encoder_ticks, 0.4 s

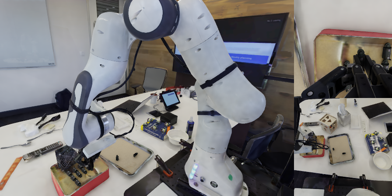R joints 52 37 -12 -132 35 167 2, 407 288 113, 0 2 -100, -11 99 2, 14. Camera -131 487 664, 65 -68 -35, -70 -71 6
2641,2471,1915,551,2442,3952,2068,14

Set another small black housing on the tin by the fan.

2680,2521,1914,605,2432,3942,2098,0
